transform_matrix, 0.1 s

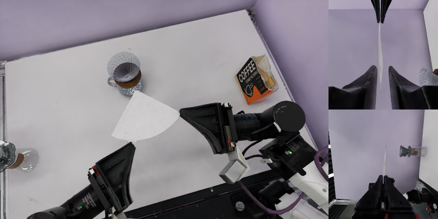R 256 -80 345, 16 99 3, 2 3 -100, 1. L 213 49 339, 36 -93 2, 1 -2 -100, 16. Camera 138 -3 781, 31 -8 -95, -25 -97 0
right matrix: 0.986 0.019 0.163 0.256 -0.163 0.026 0.986 -0.080 0.014 -0.999 0.029 0.345; gripper: 0.001
left matrix: -0.933 0.007 0.359 0.213 -0.359 -0.024 -0.933 0.049 0.002 -1.000 0.025 0.339; gripper: 0.016

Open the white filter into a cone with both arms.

right matrix: 0.987 0.017 0.160 0.254 -0.160 0.027 0.987 -0.079 0.012 -1.000 0.029 0.345; gripper: 0.000
left matrix: -0.933 0.016 0.360 0.213 -0.360 -0.029 -0.932 0.049 -0.005 -0.999 0.033 0.342; gripper: 0.015
